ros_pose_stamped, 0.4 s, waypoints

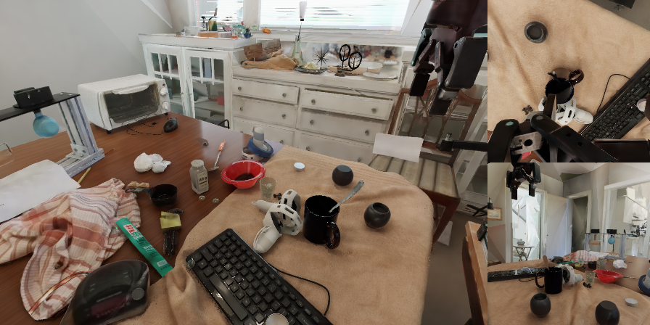R 344 49 373, 2 -2 -100, -32 95 -3, 88. Camera 382 544 503, 45 -73 -51, -85 -52 0
pose: {position: {x: 0.3445, y: 0.0494, z: 0.3729}, orientation: {x: -0.165, y: 0.986, z: -0.012, w: 0.007}}
gripper: {position: 0.0876}

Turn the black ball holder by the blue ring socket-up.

pose: {position: {x: 0.4140, y: -0.0683, z: 0.2598}, orientation: {x: -0.241, y: 0.957, z: -0.073, w: -0.147}}
